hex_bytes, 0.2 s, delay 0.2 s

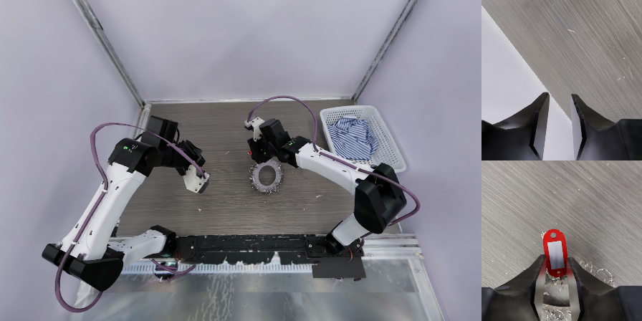R 40 725 438, -49 71 51, 77 7 64, 22. L -157 596 362, 52 79 32, -60 60 -53, 24. Camera 856, -2 87 49, 100 3 0

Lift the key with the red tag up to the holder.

8B574B7BC95D8C674EFFF84B7C47FA7FA7E9868BBB
